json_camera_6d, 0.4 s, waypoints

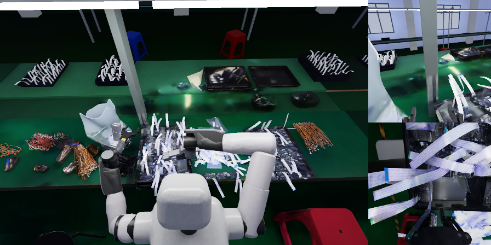R 27 263 1001, 0 67 74, -3 -74 67, 19. L -334 39 1097, 21 -58 79, 97 19 -12, 70. Camera 1077, 0 -63 -78
{"right": {"position": [0.027, 0.263, 1.001], "rotation": [-1.000, 0.024, -0.015, -0.028, -0.742, 0.670], "gripper": 0.019}, "left": {"position": [-0.334, 0.039, 1.097], "rotation": [0.085, -0.790, -0.608, 0.974, 0.194, -0.116], "gripper": 0.070}}

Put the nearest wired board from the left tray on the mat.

{"right": {"position": [0.011, 0.288, 1.015], "rotation": [-0.999, 0.030, -0.021, -0.037, -0.784, 0.620], "gripper": 0.018}, "left": {"position": [-0.334, 0.039, 1.097], "rotation": [0.085, -0.790, -0.608, 0.974, 0.194, -0.116], "gripper": 0.070}}
